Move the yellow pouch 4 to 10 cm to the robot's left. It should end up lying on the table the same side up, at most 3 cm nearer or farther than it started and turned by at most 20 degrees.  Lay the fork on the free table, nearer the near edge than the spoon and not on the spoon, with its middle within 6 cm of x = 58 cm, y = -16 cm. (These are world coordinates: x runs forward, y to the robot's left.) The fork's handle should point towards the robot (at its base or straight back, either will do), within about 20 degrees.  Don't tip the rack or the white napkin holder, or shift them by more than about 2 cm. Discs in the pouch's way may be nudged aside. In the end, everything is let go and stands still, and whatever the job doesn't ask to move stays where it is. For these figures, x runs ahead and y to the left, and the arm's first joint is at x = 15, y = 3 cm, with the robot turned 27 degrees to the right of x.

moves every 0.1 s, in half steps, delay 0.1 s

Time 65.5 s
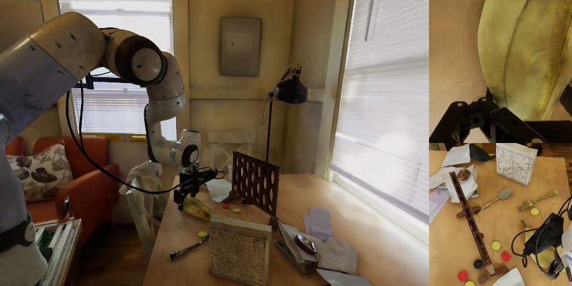C513 R473631469493600505443500418074e450483389

R500496497500500500460
R500496497
R500496497
R500496497
R500496497
R500496497
R500496497
R500496497
R502496499
R501496502
R501496502
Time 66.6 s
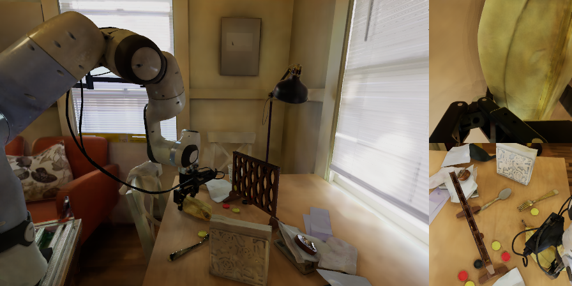C513 R473630469493600505443500418074e450483389

R501496502
R501496502
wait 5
R485490513
R470480526
R454480539
R447484543
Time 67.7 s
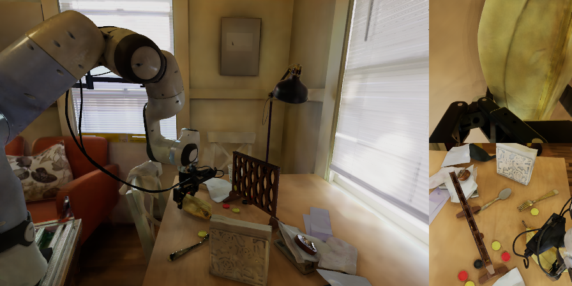C513 R472629471493600506443500418074e450482389

R449492539
R458498531
R470502523
R480506520
R486508517
